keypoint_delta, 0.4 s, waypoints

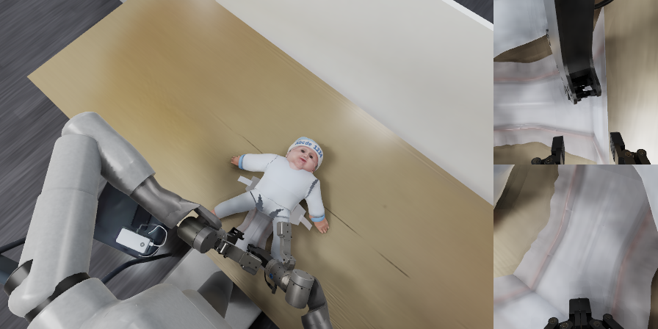R 15 922 -28, -49 78 39, 82 56 -10, 0. L -29 849 -20, 33 93 -13, -52 7 -85, 42. Camera 937, 0 96 28, 100 0 0

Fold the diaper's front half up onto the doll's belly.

R500503497502502497502502497 L499501487494499492500502499
